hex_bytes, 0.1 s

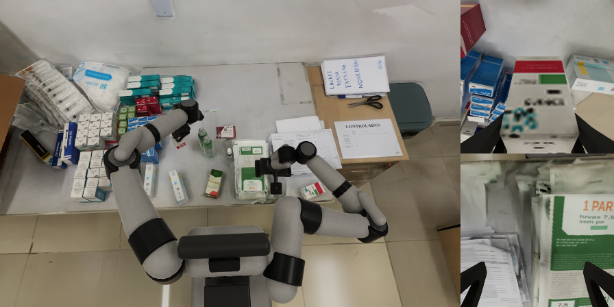R 155 1015 358, -1 100 1, -100 -1 -1, 89. L -230 954 503, -22 96 -14, 52 0 -85, 49. Camera 1161, -1 91 40, 100 1 0

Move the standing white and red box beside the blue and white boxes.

80080080080080080002A7BF7DA8A98077EF7E57E7
